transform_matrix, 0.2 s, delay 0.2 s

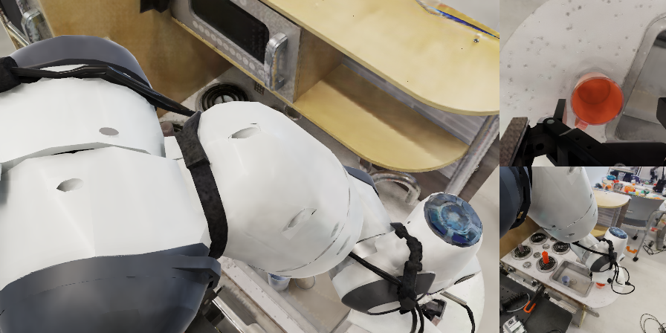R 585 -297 59, -1 2 -100, -35 93 2, 87. Camera 238 -348 898, 37 41 -83, 74 -67 0
matrix: -0.935 -0.354 -0.014 0.585 -0.355 0.935 0.020 -0.297 0.006 0.024 -1.000 0.059; gripper: 0.087

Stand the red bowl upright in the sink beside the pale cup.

matrix: -0.935 -0.354 -0.001 0.593 -0.354 0.935 -0.001 -0.304 0.001 0.000 -1.000 0.037; gripper: 0.088
